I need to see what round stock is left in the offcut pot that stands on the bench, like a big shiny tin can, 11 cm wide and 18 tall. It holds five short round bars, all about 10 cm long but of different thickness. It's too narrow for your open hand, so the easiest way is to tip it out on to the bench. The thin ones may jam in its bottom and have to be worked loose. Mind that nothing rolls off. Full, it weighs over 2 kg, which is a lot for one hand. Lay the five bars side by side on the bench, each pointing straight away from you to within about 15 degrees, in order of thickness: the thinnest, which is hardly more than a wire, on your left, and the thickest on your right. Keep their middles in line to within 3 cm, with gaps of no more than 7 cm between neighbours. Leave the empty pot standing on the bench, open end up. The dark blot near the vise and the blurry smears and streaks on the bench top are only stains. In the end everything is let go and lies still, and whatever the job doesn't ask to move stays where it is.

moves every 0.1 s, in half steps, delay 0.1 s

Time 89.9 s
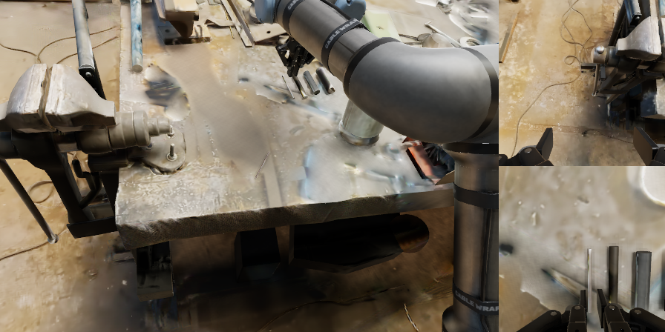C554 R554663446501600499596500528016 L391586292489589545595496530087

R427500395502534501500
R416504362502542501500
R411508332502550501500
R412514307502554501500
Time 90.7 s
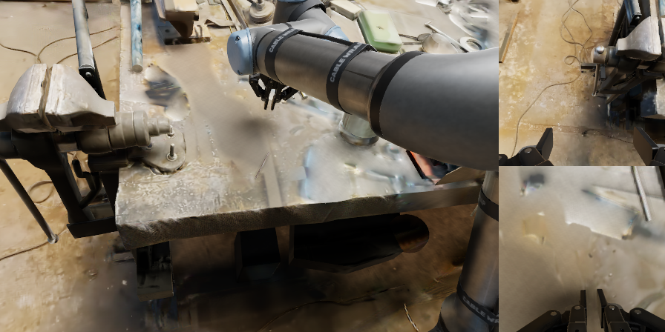C554 R535666407500600500599499489016 L391586292489589545595496530087

R480534286500554500500
R492532310502548501500
R500528341502538501500
R504522384502528501500
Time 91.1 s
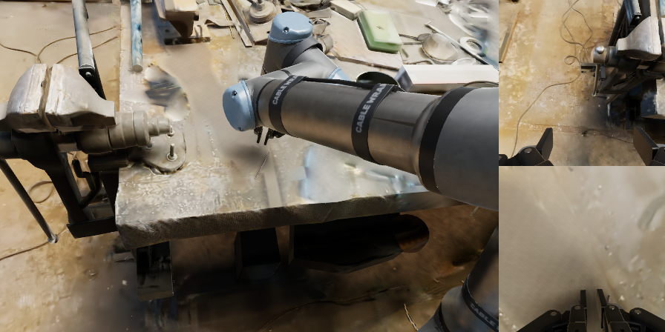C554 R533671382501600500595499468016 L391586292489589545595496530087

R504514424502518501500
R504508457500510500500
R502502477
R502500490
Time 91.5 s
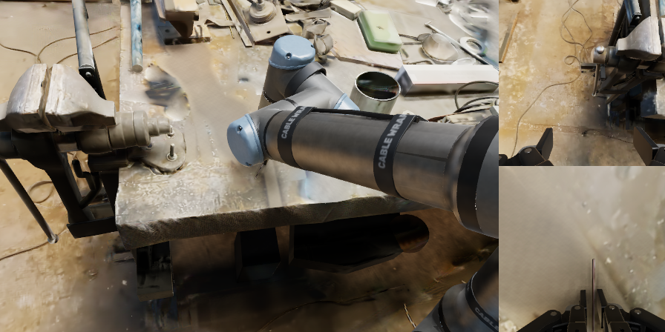C554 R534672374501600500592499461016 L391586292489589545595496530087

R500498496
hold
hold
hold
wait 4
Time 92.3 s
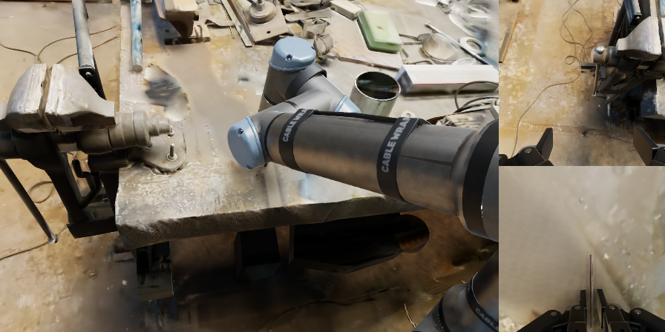C554 R534672373501600500592499461016 L391586292489589545595496530087

R500502500
R500504500
R502506501
R502508501
R502510501
R502512501
R502512501
R502512501
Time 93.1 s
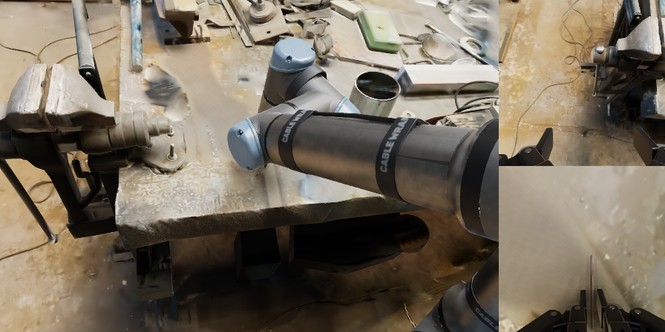C554 R533673373500600500592500461016 L391586292489589545595496530087

R502510501
R503510499
R504510500
R504510500
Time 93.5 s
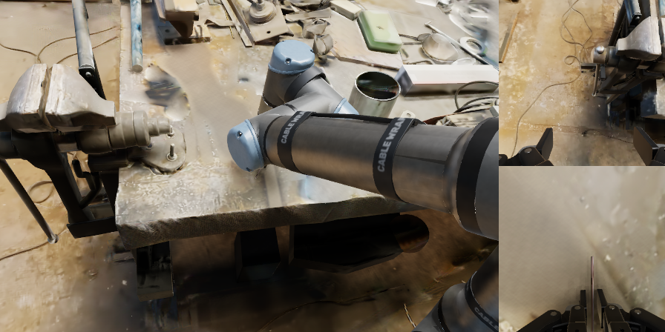C554 R533674373500600500592500461016 L391586292489589545595496530087

R503508499
R502506501
R502504501
hold
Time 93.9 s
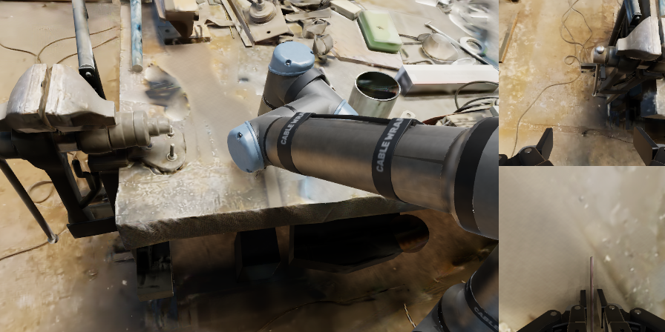C554 R534675373501600500592499461016 L391586292489589545595496530087

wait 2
R500500500500500500485
R500500500500500500485
R500500500500500500485
hold
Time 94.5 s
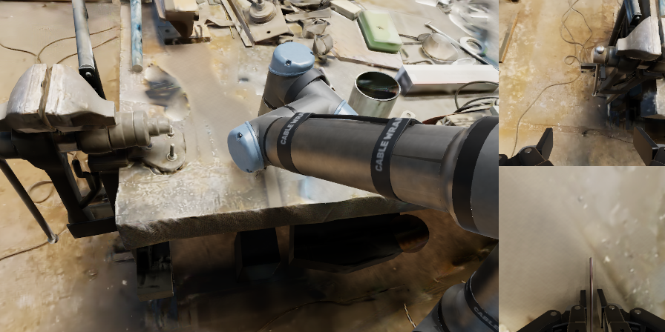C554 R534675373501600500592499461005 L391586292489589545595496530087

R500500500500500500495
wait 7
R500474500
R500450500
R500426500
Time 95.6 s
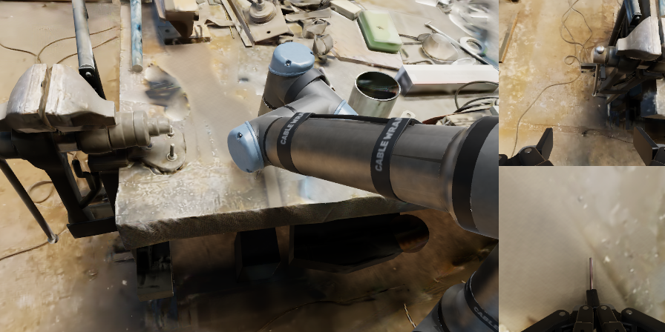C554 R534675373501600499592499461002 L391586292489589545595496530087

R499410502
R500426500
R500446500
R500468500
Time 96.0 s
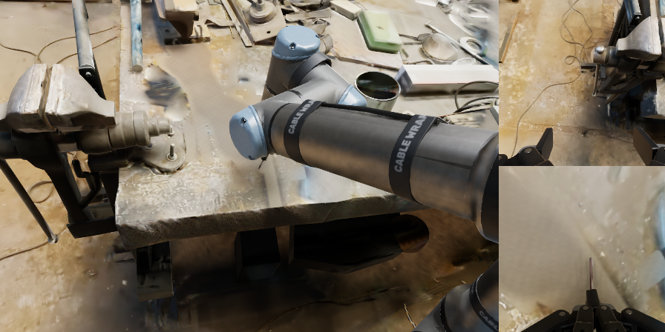C554 R534666373501600499592499461002 L391586292489589545595496530087

R500482500
R500490500
R500494500
hold
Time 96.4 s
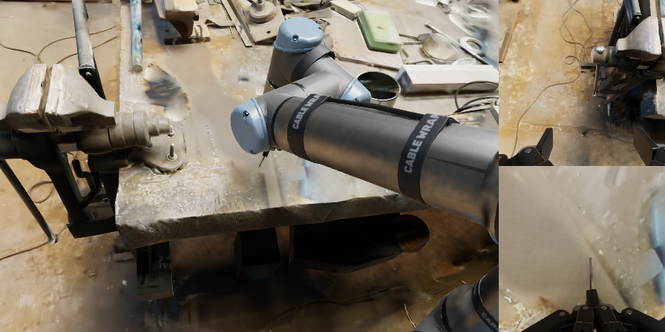C554 R534663373501600500592499461002 L391586292489589545595496530087

hold
hold
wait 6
R499502508
R497500531500492500498
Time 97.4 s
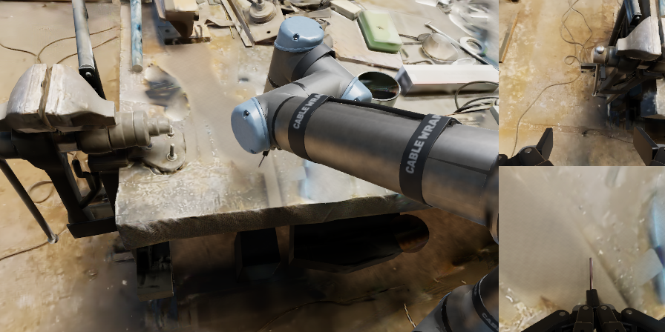C554 R534663373500600500592499461002 L391586292489589545595496530087

R492496564500484500498
R492492604500472500498
R494494643500462500498
R499496680500454500498
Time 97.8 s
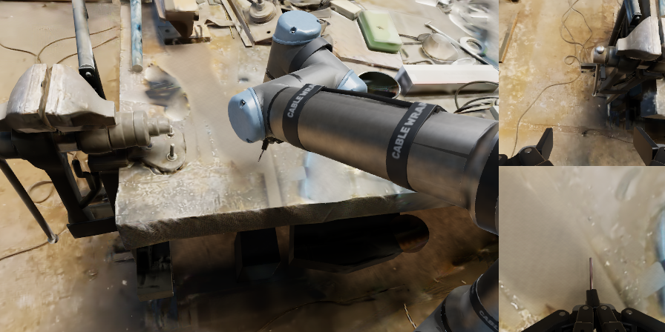C554 R533662381501600500595499468002 L391586292489589545595496530087

R508504707500446500498
R522512725500440500498
R536524733500436500498
R552532730500436500498
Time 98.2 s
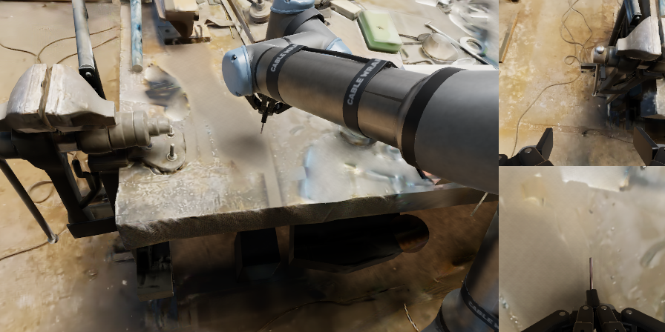C554 R534663403500600500599500487002 L391586292489589545595496530087

R563542718500438500498
R571546699500442500498
R573546672500448500498
R566542639500456500498
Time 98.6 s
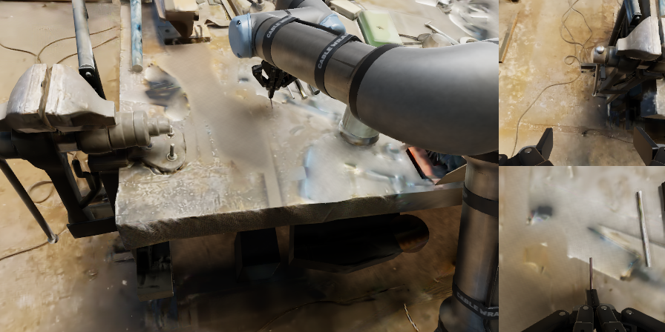C554 R540667429500600500599500513002 L391586292489589545595496530087

R553532602500468500498
R537522566500480500498
R522512537500488500498
R512506520
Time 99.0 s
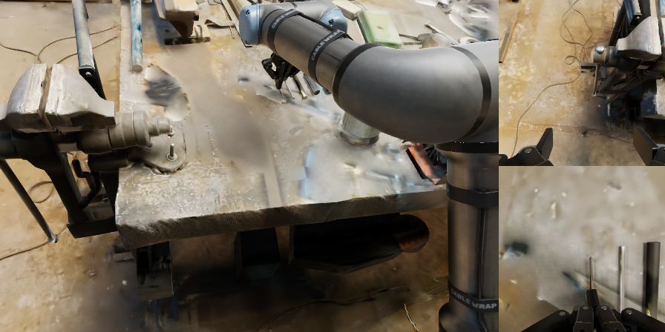C554 R547672443500600500596500528002 L391586292489589545595496530087

R505502508
R503500503
hold
hold
